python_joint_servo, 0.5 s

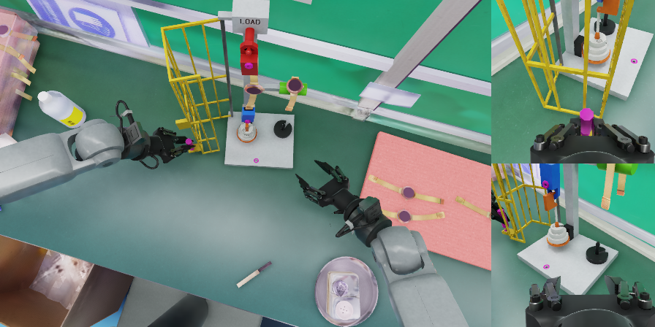R joints -3 15 -60 92 63 0 -26, 530 -237 116, 50 65 -57, 79 -61 0, 64. L joints 8 -40 48 -95 -58 37 4, 524 90 63, 42 -48 -77, -76 -65 -1, 17. Camera 295 -137 997, 23 7 -97, 28 -96 0
right.servo_j([-0.059, 0.253, -1.046, 1.609, 1.096, -0.008, -0.461])
right.gripper.move(0.064)
left.servo_j([0.145, -0.695, 0.843, -1.665, -1.009, 0.643, 0.067])
left.gripper.move(0.017)

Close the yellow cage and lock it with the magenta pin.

right.gripper.move(0.065)
left.servo_j([0.165, -0.817, 0.871, -1.755, -1.226, 0.692, -0.305])
left.gripper.move(0.000)
